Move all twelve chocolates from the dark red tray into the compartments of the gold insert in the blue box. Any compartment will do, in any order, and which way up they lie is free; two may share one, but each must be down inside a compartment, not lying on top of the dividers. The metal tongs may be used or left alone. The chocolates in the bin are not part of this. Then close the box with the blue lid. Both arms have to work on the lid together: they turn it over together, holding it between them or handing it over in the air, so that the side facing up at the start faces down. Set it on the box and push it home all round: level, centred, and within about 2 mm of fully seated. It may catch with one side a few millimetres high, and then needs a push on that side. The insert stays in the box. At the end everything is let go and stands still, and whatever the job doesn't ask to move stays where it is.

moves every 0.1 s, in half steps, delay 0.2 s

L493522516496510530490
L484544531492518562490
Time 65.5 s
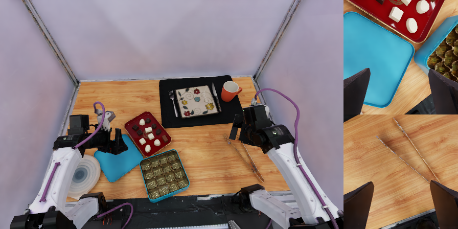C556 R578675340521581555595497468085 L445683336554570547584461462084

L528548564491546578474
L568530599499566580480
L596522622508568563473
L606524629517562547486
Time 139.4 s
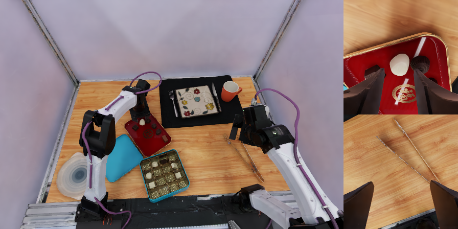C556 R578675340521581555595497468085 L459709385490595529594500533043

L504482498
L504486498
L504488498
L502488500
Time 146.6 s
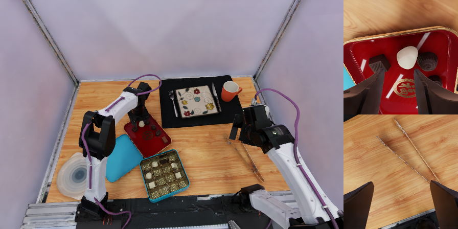C556 R578675340521581555595497468085 L458708378482596522588506546043

L510480531516496493500
L510482527514496495500
L507482522512496495500
L505484516508498497500
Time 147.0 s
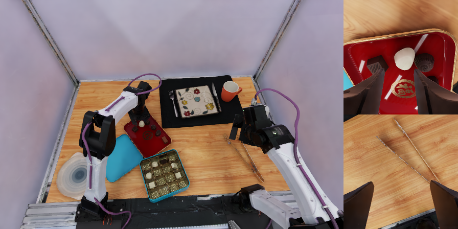C556 R578675340521581555595497468085 L458708380483596524588504547043

L501488508
L500490502
L498492500
L498492498
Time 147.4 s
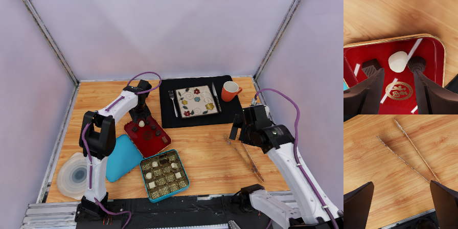C556 R578675340521581555595497468085 L459707383484595527588501548043

L498492498
L498492498
L498492498
L498494498
L498498498
L498502496
L498502496
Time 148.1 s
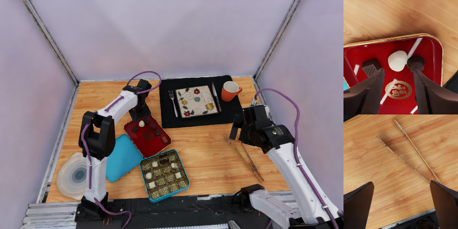C556 R578675340521581555595497468085 L459706383484595528588500548043

L498502496
L498504496
L498502498
L498502498
L500500498498522500500
L502498498500544500500
L504494498500578500500
L508494499500604498500
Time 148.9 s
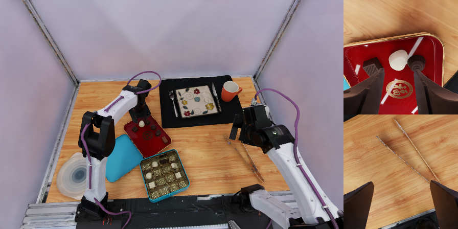C556 R578675340521581555595497468085 L459705383485595528589501545043

L514500497498628498500
L516508497498646496500
L517516491498652496500
L517520485498654494500
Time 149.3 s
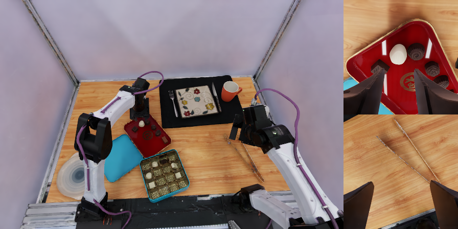C556 R578675340521581555595497468085 L461702382502595531600500494043

L515520489498636494500
L510520493500618494500
L508520499500586496500
L508520507500562496500
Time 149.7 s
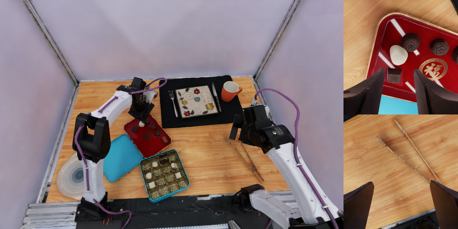C556 R578675340521581555595497468085 L463703381519595524580499441043

L507520509500538496500
L508524507496524496500
L506530500494514496500
L506530498492508495500
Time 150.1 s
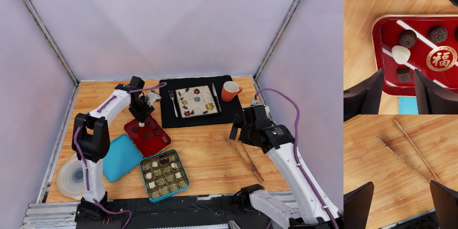C556 R578675340521581555595497468085 L463702382525595520560501420043

L506532500492506495500
L508532499492504495500
L506528500492504495500
L506518500496502496500
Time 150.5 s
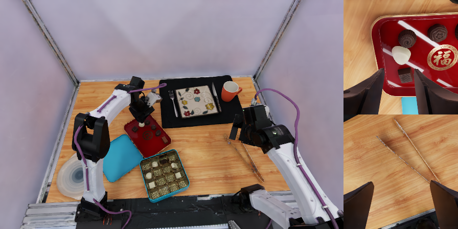C556 R578675340521581555595497468085 L463702382525595519557501418043

L504506502
L504496504
L502494504
L502496504
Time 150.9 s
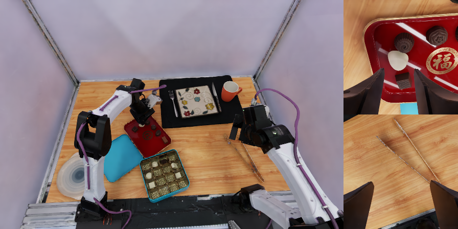C556 R578675340521581555595497468085 L464706381527595515556497417043

L500496504
L500496502
hold
hold
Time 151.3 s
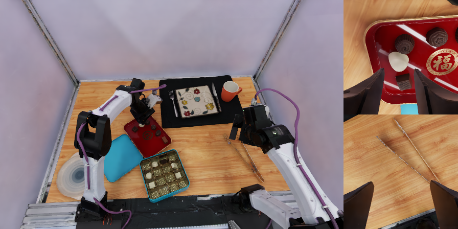C556 R578675340521581555595497468085 L464706382528595516556497417043

hold
L498496498
L498496498
L498498498
L498498498
L498498498
hold
L498498498
hold
L496504504502498500500
L493510510506496500500
L493520510506498500500
L495528510
L496532504502498500500
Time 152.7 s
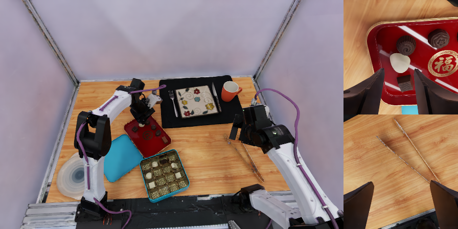C556 R578675340521581555595497468085 L464707382528594517556498417043

L496538498498498502500
L494536494
L494530494
L496524498
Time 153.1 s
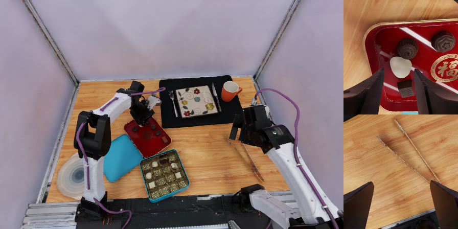C556 R578675340521581555595497468085 L463710382528594518557499418043

L496520498
L496516500
L496516500
L496516498
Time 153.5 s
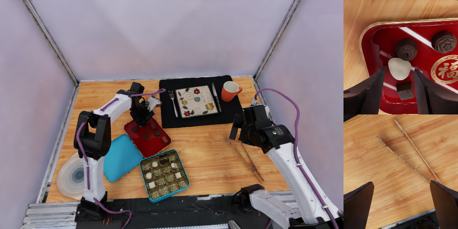C556 R578675340521581555595497468085 L463711382528594518557499418043

L496516498
L496516498
L496516496
L496516496
L498514496
L498512498
L500510498
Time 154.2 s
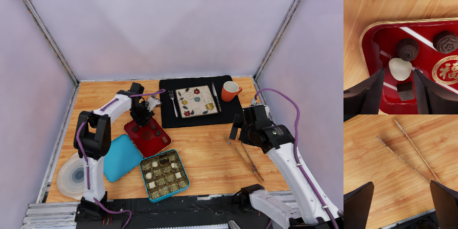C556 R578675340521581555595497468085 L463712382528594518557499418043

L500506500
L500502500
hold
hold
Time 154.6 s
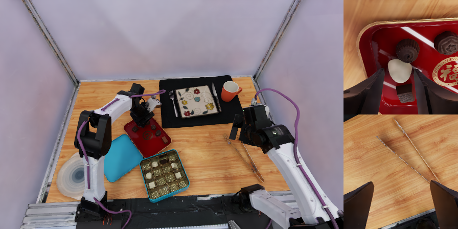C556 R578675340521581555595497468085 L463713381527595517557498418043

hold
L500498500498500500475
L502498500498500500475
L502498500498500500482
L502498500500500500487
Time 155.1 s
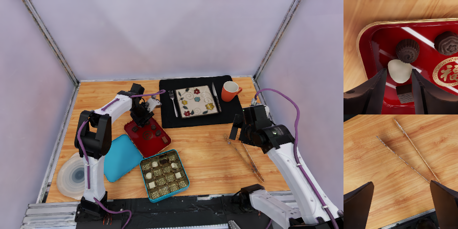C556 R578675340521581555595497468085 L463714381527595517557498418034

L502498500500500500487
L500498502500500500487
L500470500
L502440500
L513396487
L524362473506502498490
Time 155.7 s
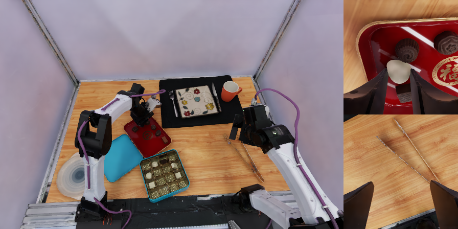C556 R578675340521581555595497468085 L463713381527595516557498418032

L547382421506506498490
L572404374508508499490
L593434338508512499490
L597464326506512498490
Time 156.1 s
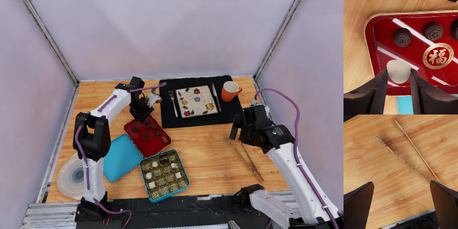C556 R578675340521581555595497468085 L465701378526595516558497419032

L591482338506510498490
L584490347508506499490
L584490351508506497490
L586488349508508495490
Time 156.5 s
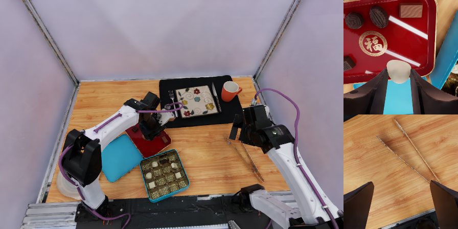C556 R578675340521581555595497468085 L480696350526596512550497413032

L583486359509510493490
L577488367509510493490
L571490390509510489490
L568492408509510487490
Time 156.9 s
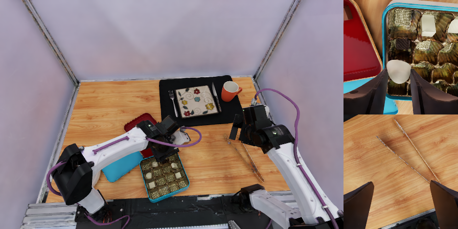C556 R578675340521581555595497468085 L494695325527596509541498409032

L540506438507504490490
L515518459504502496490
L499518480
L496510494
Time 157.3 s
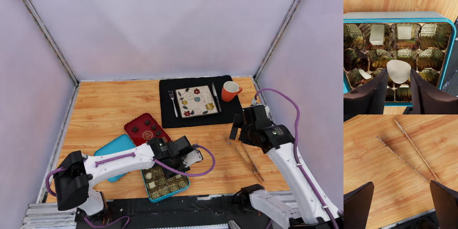C556 R578675340521581555595497468085 L503696310529595508534497406032

L502502498506500494490
L504500498506502494490
L502500496504502494490
L502500496504502494490
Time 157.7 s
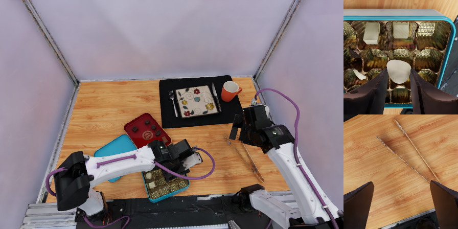C556 R578675340521581555595497468085 L502697309528596508535498406032

L502498496504502496490
L504492498504502494490
L504490500504500494490
L502494500
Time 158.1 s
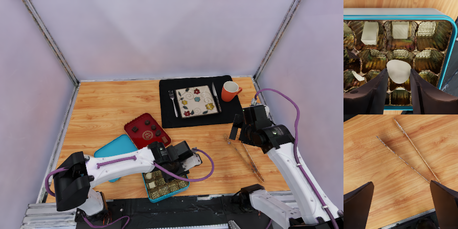C556 R578675340521581555595497468085 L502698308528596509535498406032

hold
hold
L498504500
L498504500
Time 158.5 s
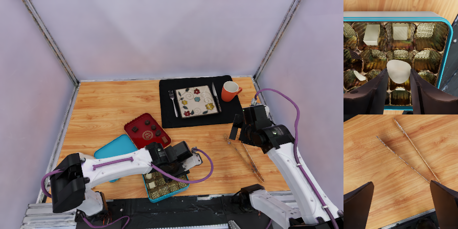C556 R578675340521581555595497468085 L503697308531595511535499406032

L498504500
L498504500
L498504500
L498504500
L498504500
L498504500
L498504500
L498504500
L498504500
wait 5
L504506502500500498490
L510512507502500494490
L504522504500500496490
L502528502500500498490
L502522502
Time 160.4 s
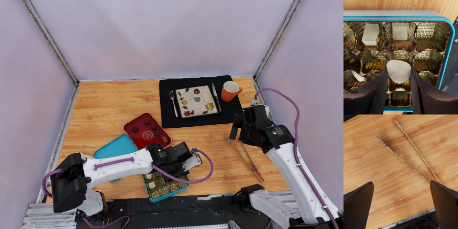C556 R578675340521581555595497468085 L502699308530595510535499406032

L504516502500500500490
L506506504
L508500507
L508496507502500496514
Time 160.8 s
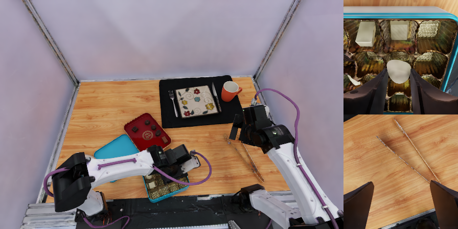C556 R578675340521581555595497468085 L501703307528595509535499406032

L508496507502500494506
L508496505
L508496505
L508494505
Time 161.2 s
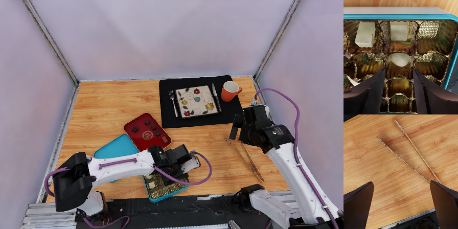C556 R578675340521581555595497468085 L501703307528595509535499406039

L506494502
L504494502
L502480500
L500468500
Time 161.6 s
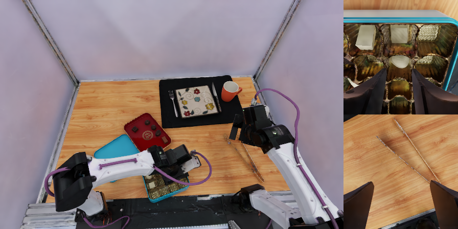C556 R578675340521581555595497468085 L502703308530595510535499406037

L500446500
L502424500
L494428534500494498500
L478446563500486498500
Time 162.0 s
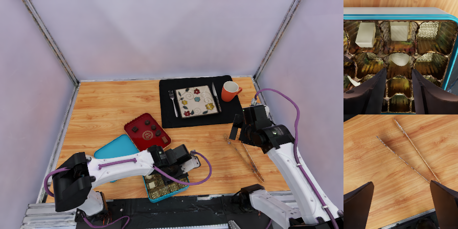C556 R578675340521581555595497468085 L501702308529595510535499406037

L447472609498470502500
L427484640498460504500
L426486656498454502500
L430490660498454502500
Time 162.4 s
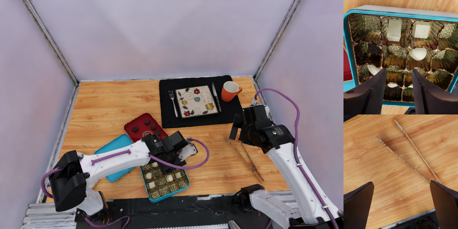C556 R578675340521581555595497468085 L497695319529595514546499411037

L432496654494456504500
L432496650492456503500
L434494654494454502500
L436494656496454502500
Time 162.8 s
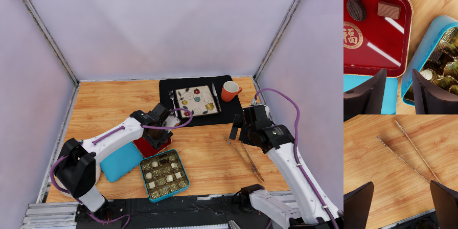C556 R578675340521581555595497468085 L484695346522595521570500428037

L449494667504458496504
L460496678513460491500
L470526630509470493500
L476554585502478496500
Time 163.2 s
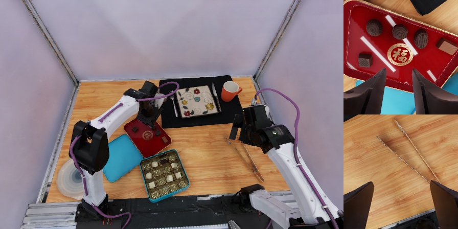C556 R578675340521581555595497468085 L474695373517595527585500447039

L486564527494488502500
L496560500492494503500
L500538494494498502500
L501524492
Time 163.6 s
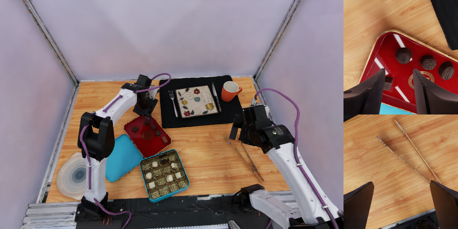C556 R578675340521581555595497468085 L468702386515594530590499457041

L502514498
L504512500
L502512498
L502512496
